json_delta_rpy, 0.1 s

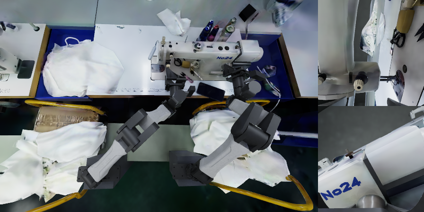R 547 -458 133, 100 0 1, 0 -89 -45, 52. L 517 -110 105, 100 -2 -7, -7 -2 -100, 74. Camera 158 -27 756, 25 -6 -97, -1 -100 5

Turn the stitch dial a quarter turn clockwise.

{"right": {"position": {"x": 0.0, "y": -1.7, "z": -1.2}, "rotation": {"roll": 8.5, "pitch": 0.4, "yaw": 0.0}, "grip": 0.44}, "left": {"position": {"x": -4.8, "y": 4.8, "z": 13.6}, "rotation": {"roll": -6.2, "pitch": 1.6, "yaw": -2.3}}}
